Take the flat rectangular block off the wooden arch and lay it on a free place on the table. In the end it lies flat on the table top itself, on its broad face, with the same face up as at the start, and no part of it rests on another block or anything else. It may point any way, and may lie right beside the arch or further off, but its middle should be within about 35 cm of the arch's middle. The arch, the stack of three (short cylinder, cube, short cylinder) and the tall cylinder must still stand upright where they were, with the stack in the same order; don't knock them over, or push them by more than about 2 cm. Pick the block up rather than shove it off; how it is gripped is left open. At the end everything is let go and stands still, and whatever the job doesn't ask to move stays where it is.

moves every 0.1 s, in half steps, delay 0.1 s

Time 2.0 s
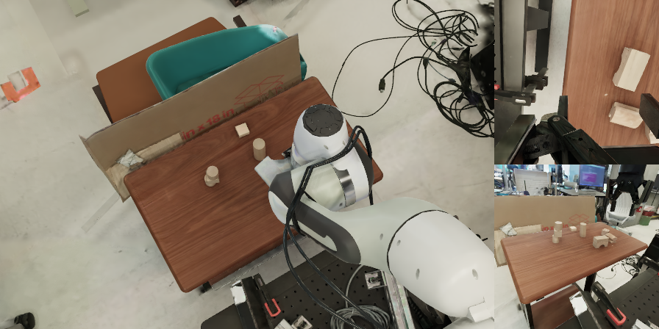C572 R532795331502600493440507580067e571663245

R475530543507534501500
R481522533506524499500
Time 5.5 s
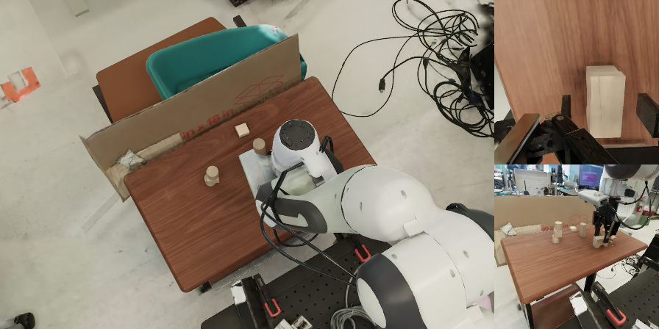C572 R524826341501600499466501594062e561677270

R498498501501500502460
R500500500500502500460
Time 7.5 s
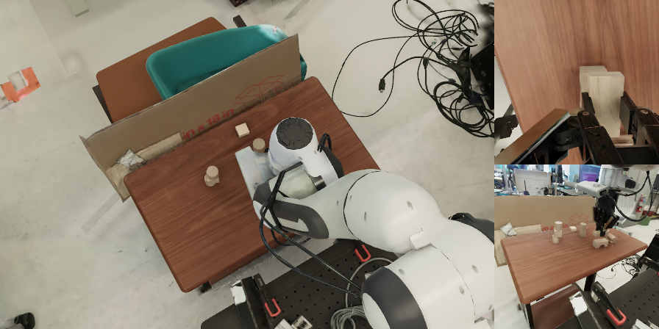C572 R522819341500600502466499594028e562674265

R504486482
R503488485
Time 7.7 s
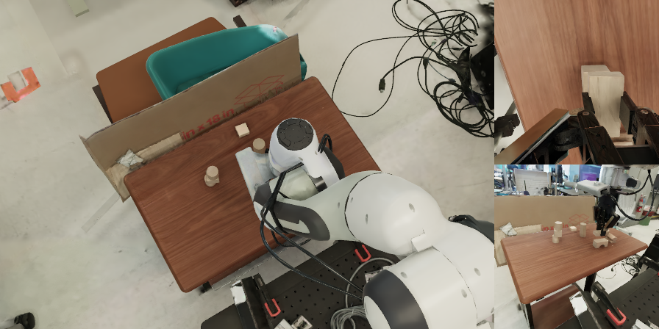C572 R522818341501600501466499594028e562673264

R501488488
R498488492
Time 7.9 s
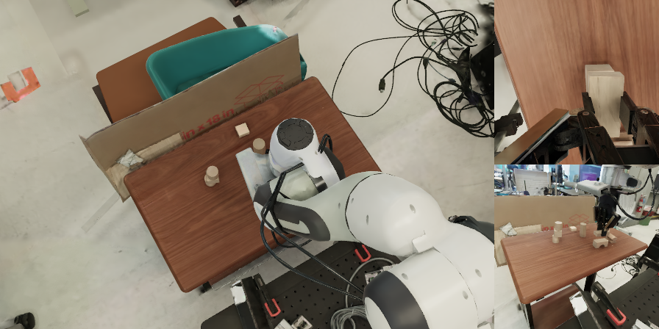C572 R522818340501600500466500594028e562673264

R500492496
hold
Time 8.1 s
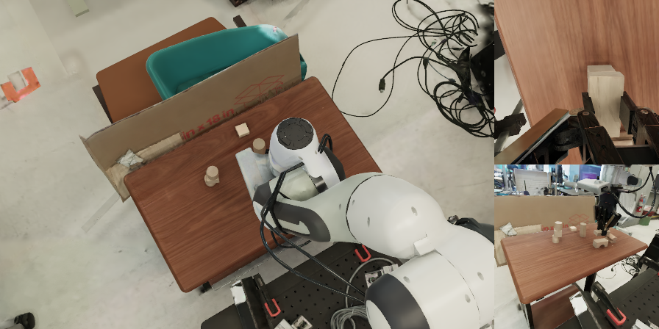C572 R522817339501600500467500594028e563672263

hold
R503504501
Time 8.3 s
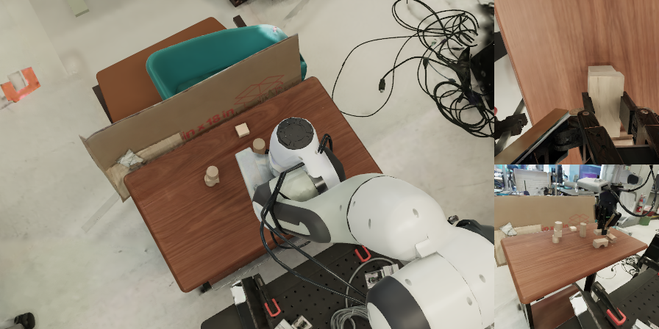C572 R522816339501600500467501594028e563672263

R501504502
R499502503
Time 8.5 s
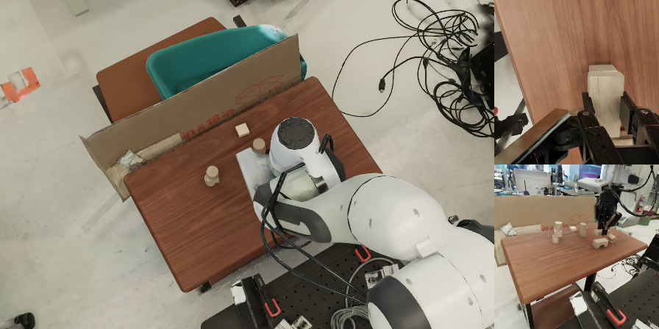C572 R522816339501600500467501594028e563672263

R497502504
R497502504
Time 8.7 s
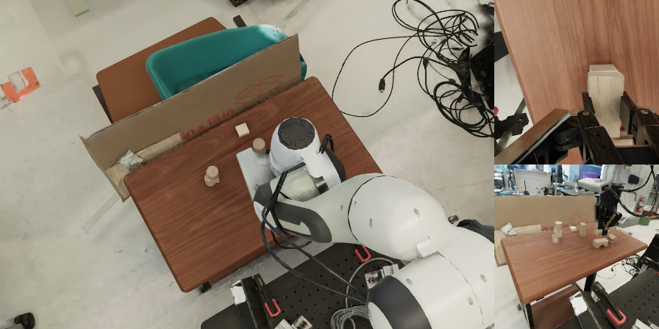C572 R522816339501600499467501594028e563672263

R499502503
R499502503
R500502504
R484500479
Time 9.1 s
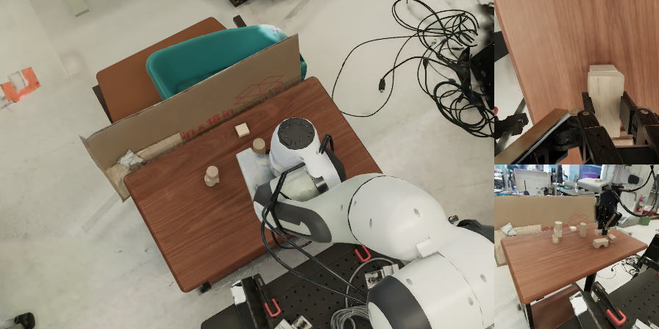C572 R522816339501600499467501594028e563672263

R468498451
R466498448
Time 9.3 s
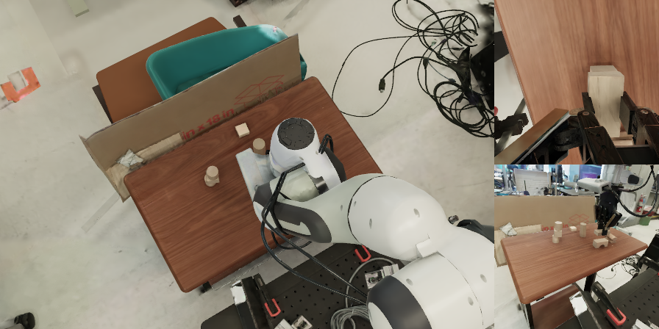C572 R521817337501600499466501594028e563672262

R459508435
R458516429
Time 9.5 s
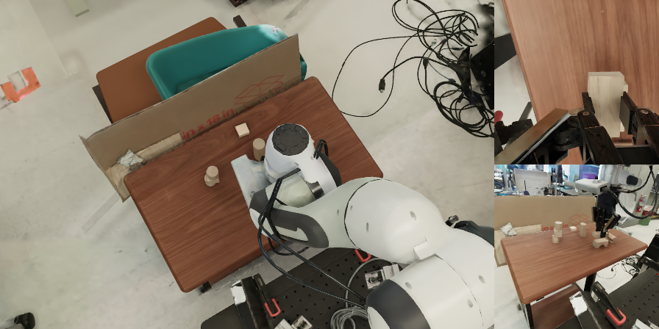C572 R519817334501600498465502594028e562672262

R459522431504504500490
R469536444504504500490
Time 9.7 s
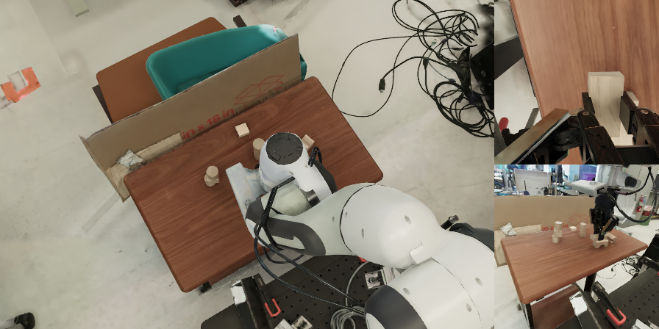C572 R516819329500600498464502593028e561671261

R480542463504504500490
R489544479504504500490
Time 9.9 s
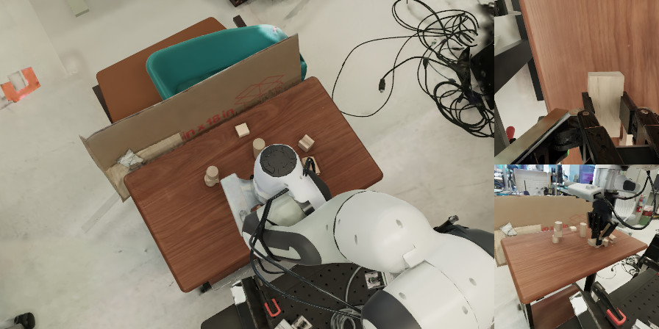C572 R513821323500600498464502593028e560672261

R493546490504504500490
R494544497506504499490
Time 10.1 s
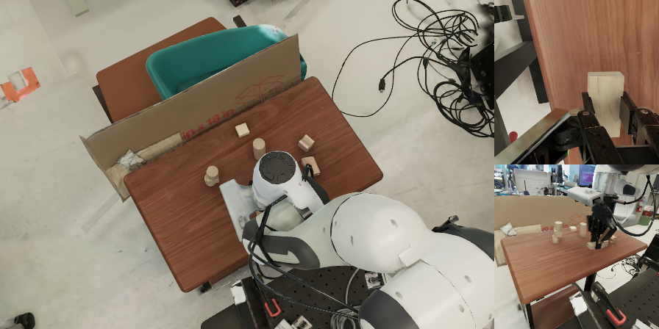C572 R513823322500600497465502594028e559672261

R493534499505504497490
R494530501505504497490
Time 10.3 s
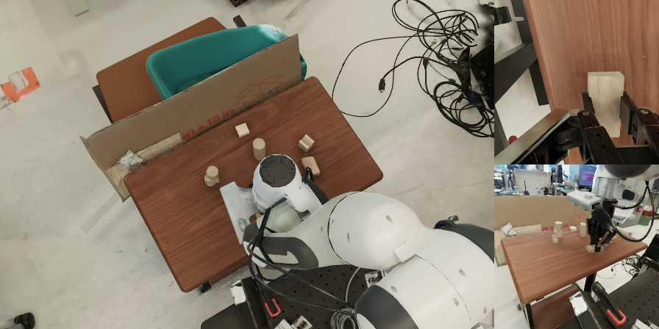C572 R513826322499600498465502594028e558673263

R493526504505504497490
R495526507505502497490
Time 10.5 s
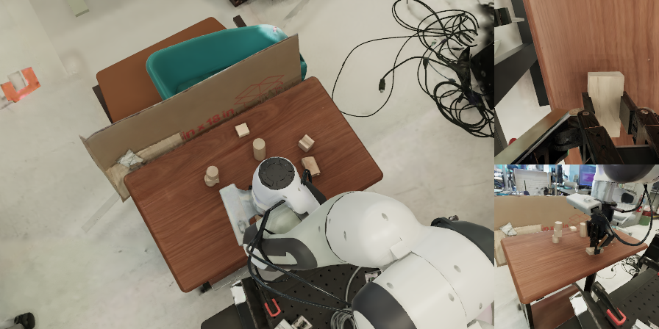C572 R512828321499600498465502594028e558674264

R496528509
R496530509
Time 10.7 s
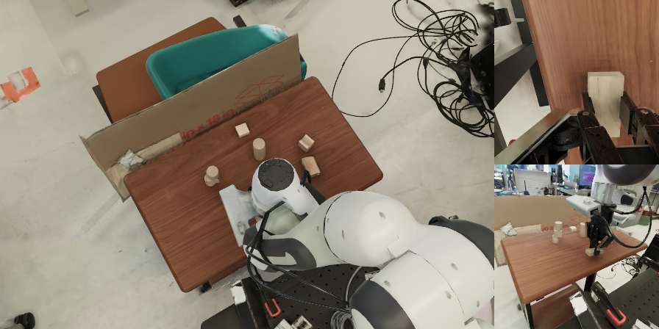C572 R512829321500600498465502594028e557674264

R494526510505502497490
R494520510505504497490
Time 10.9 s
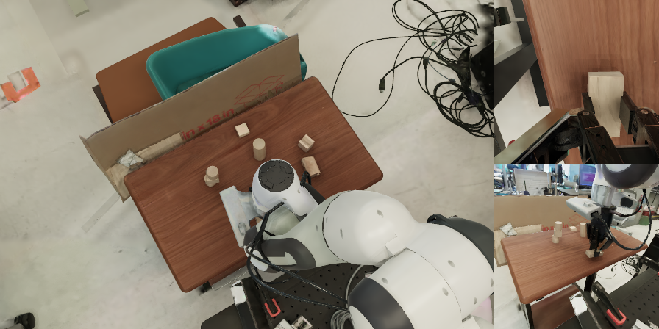C572 R513830320500600498465502594028e557675265

R492514511506504499490
R493510513
